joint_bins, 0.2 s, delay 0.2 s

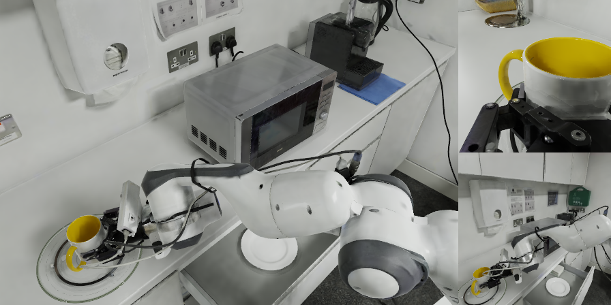R joints 36 45 3 -78 115 152 51, 678 583 104, 40 87 -30, 91 -41 2, 81. Camera 42 561 862, 64 -39 -66, -52 -85 0

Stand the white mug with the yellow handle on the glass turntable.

127 132 129 130 130 128 124 120
